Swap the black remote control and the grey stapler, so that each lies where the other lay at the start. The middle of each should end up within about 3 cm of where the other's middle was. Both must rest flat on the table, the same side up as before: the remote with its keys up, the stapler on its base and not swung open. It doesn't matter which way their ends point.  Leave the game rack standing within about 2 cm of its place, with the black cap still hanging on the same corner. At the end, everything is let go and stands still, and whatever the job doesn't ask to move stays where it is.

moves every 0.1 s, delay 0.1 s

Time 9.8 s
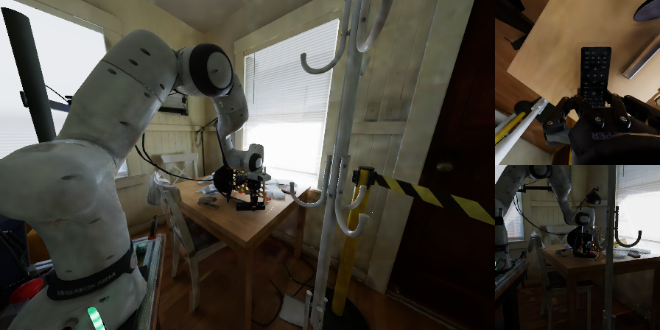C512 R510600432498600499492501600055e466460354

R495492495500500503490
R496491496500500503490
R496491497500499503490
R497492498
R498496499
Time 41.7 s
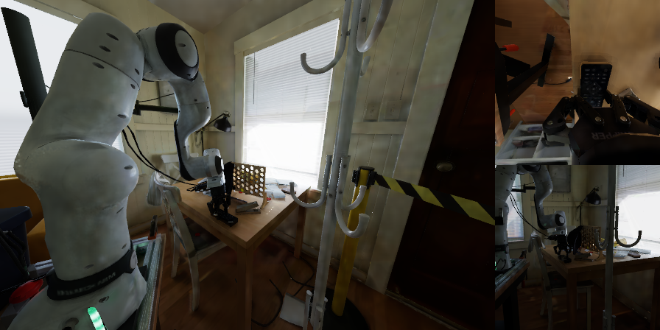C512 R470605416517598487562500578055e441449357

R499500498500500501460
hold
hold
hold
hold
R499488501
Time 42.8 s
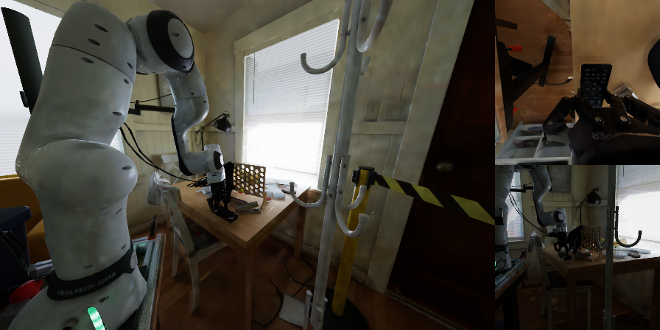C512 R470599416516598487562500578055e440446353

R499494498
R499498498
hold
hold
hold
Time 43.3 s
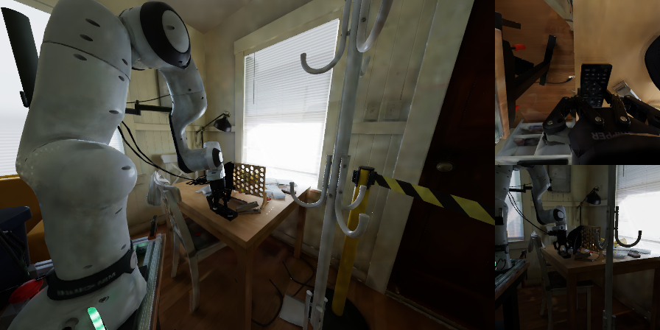C512 R469597415516598487562501578055e438445350

R501499502
R501499502
R501499502
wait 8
R490492505500497500490
R481483511500495500490
R466470521500492500490
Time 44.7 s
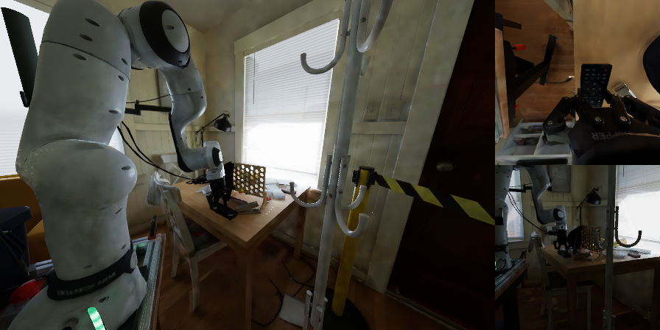C512 R468596416516598487561501579055e438444350

R456460528500490499490
R454462531500490499490
R457468531500491499490
R463476530500492499490
R476486522500495499490
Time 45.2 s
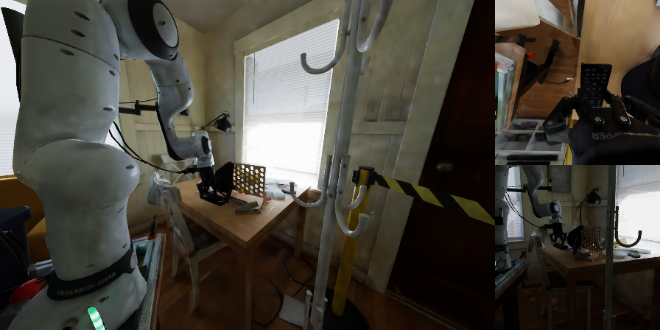C512 R453584426518598489551501586055e432441346

R479496525500496500490
R479503530500497500490
R475508537500496500490
R479510531
R481518533
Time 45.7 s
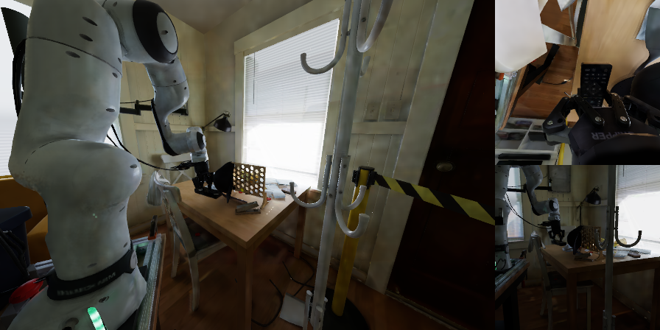C512 R444580436518598491545500589055e430443349

R484524535
R485530540499500499490
R489527534
R492534532500500498490
R496538529500499497490
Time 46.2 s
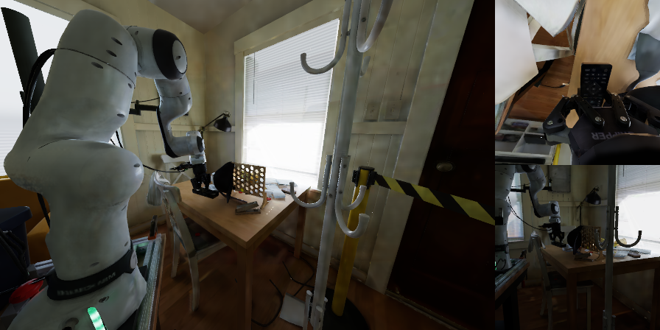C512 R437586446516598490542502591055e431448359

R499540527500499496490
R500532522501499496490
R504531515502499496490
R508528510502499496490
R510526506503499496490
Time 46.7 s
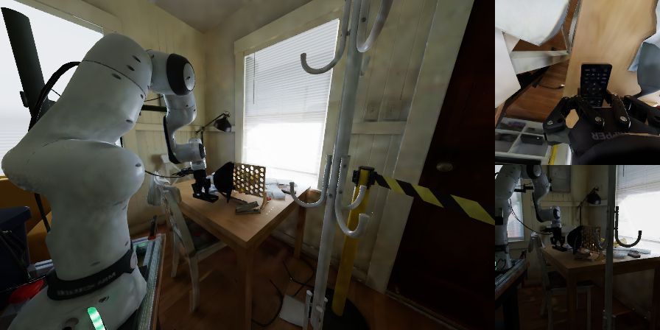C512 R436596452517598489540504592055e432456368

R509524504503499497490
R507521504503499497490
R505517504503499497490
R505515503502499497490
R506514502502499497490
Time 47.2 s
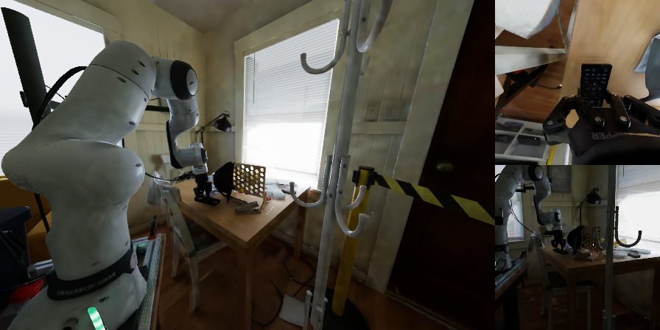C512 R438601452517598489538504592055e433458371

R507514501503499497490
R507515500503498497490
R507514500503498497490
R505512499502499497490
R503510499502499498490
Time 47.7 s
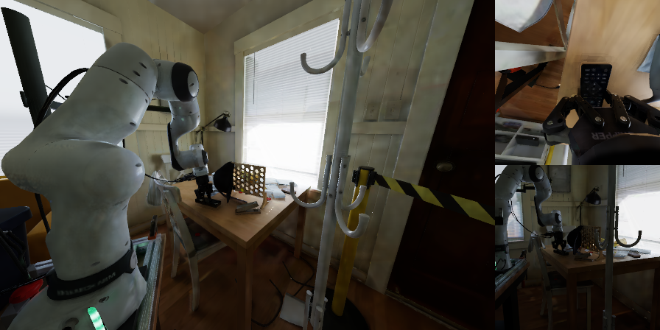C512 R439603452518598490537503593055e434459372

R502509500502499498490
R502508500502499498490
R502508500502499498490
R502507499502500498490
R500505499
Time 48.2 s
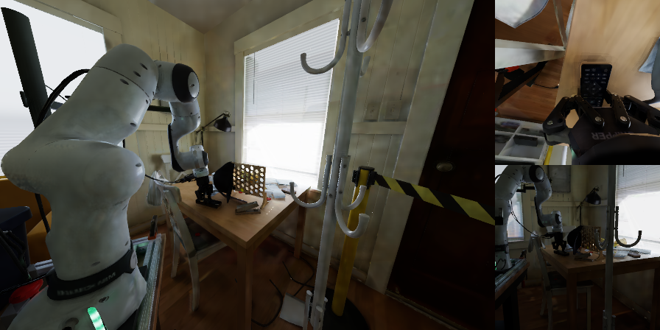C512 R440605452518598491536502593055e434460372

R499503499
R499502499
R499502498
R500502498
R500502498
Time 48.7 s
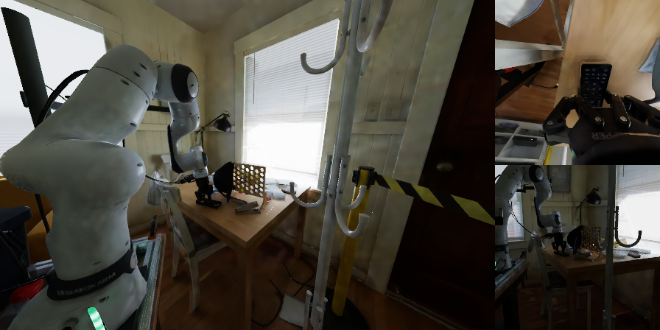C512 R440605452520598492537500593055e433460372

R500502498
R500502498
R500502498
R500502498
R500502498
R500502498500500500522
R500502498500500500522
R500502498500500500522
R500500499500500500515
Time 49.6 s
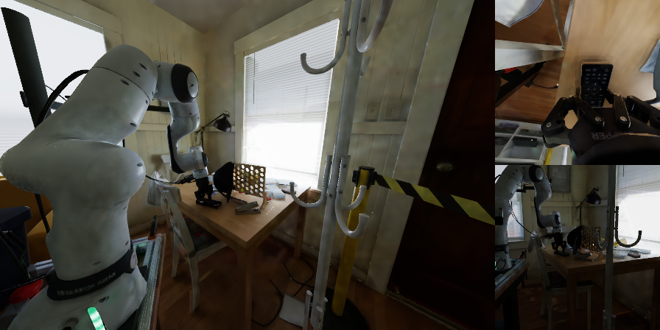C512 R440606451519598492537500593067e433460372

R500498502500500500505
R500496503
R500496503
R500496503
R500496503
R500497502
R500498501
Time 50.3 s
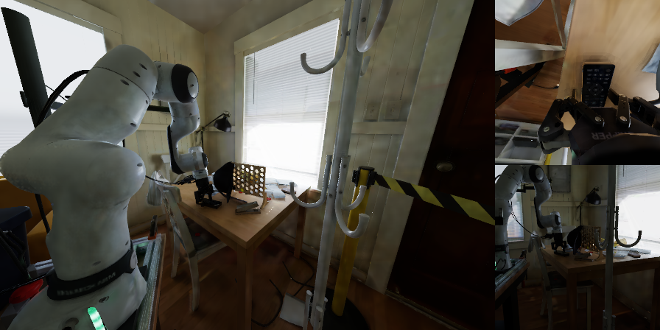C512 R440606451519598492537500593077e433460373

hold
R495486503
R490474507
R483460510499500500512
R479451512499500500512
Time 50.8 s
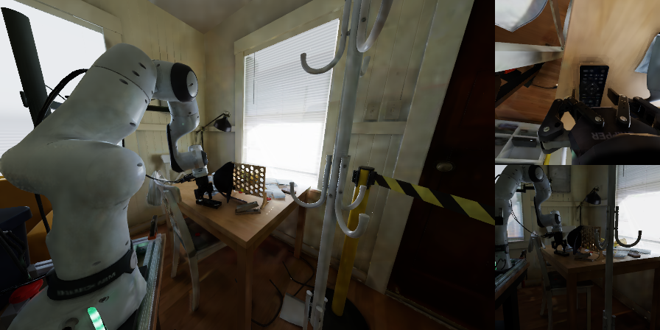C512 R439603453520598493537499593078e433459371

R478453510498500501509
R480458507
R485470503
R489479501498500502500
R493490499498499502500
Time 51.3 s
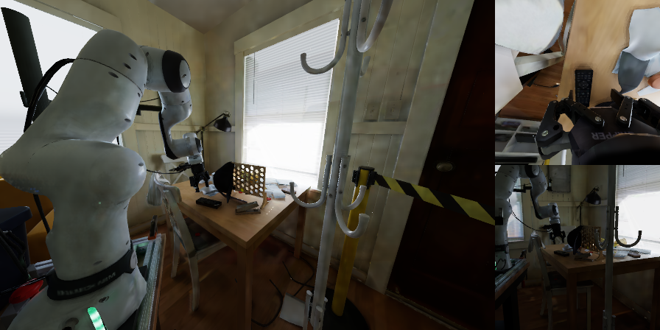C512 R432586458522597494537498593088e429454366

R495496497497499503500
R496500497497499503500
R497501497497499503500
R497501497498499503500
R497501497498499503500
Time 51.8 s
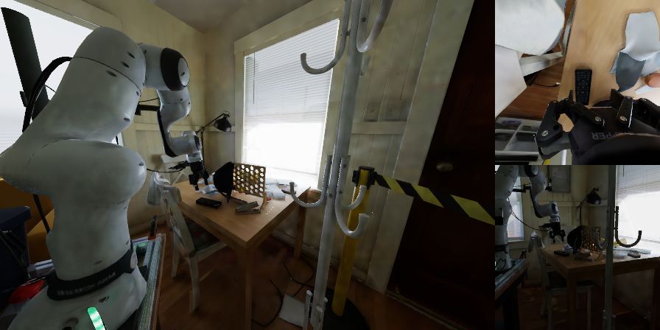C512 R432584458522597493537498593088e429453365

R498501498498499502500
hold
hold
hold
hold
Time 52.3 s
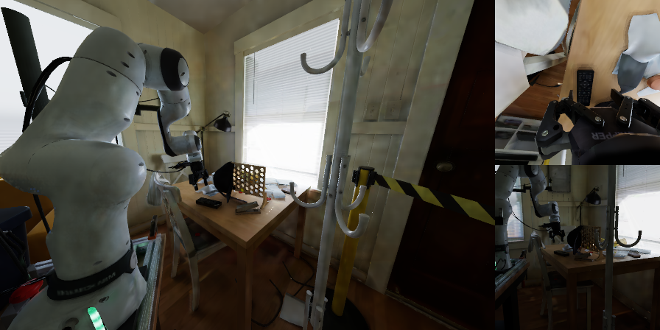C512 R431584458520598492536500593088e429453365

hold
hold
hold
hold
hold
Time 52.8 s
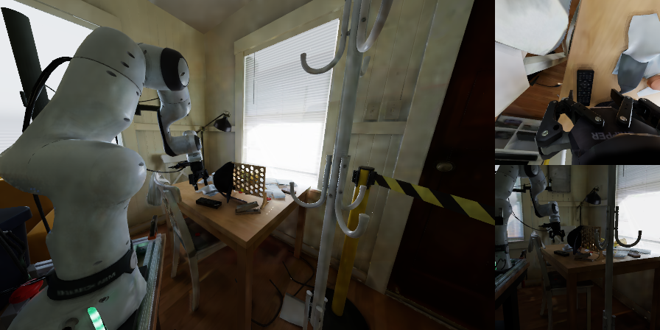C512 R431584458520598492536500593088e429453365

hold
hold
hold
hold
hold
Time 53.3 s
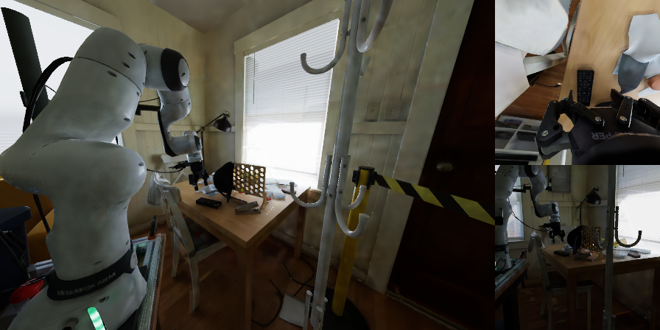C512 R431585458520598492536501593088e429453366

hold
hold
hold
hold
hold
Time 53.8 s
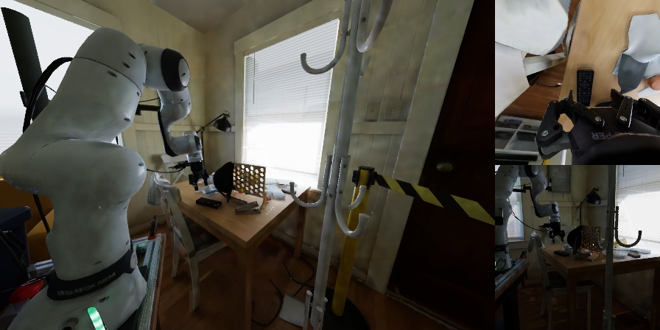C512 R431585458520598492536501593088e429453366

done
